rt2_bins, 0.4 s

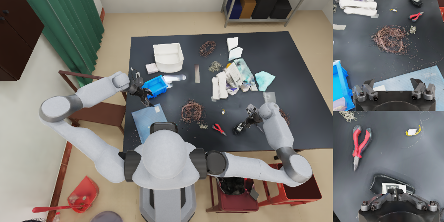R 320 -551 53, 12 15 -98, 80 -60 0, 5. L 454 70 223, 4 -54 -84, -100 -7 0, 82. Camera -142 -8 1231, 46 -1 -89, -4 -100 -1

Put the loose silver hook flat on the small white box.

0 128 128 125 128 128 128 251 128 128 128 128 128 128 19
